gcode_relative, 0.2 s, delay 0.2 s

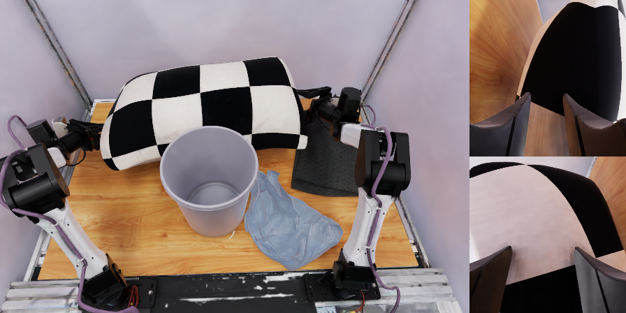R 563 -232 176, 78 60 -19, -30 8 -95, 65. L 493 405 125, 83 -48 -27, 25 -12 96, 32. Camera -147 0 868, 57 -2 -82, -3 -100 1

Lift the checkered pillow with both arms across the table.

T1 G91 G1 X-1.1 Y1.9 Z3.6 A0.1 B-0.4 C0.4 S63.6
T2 G91 G1 X-0.2 Y-2.6 Z4.4 A-0.2 B-0.3 C-0.5 S32.2
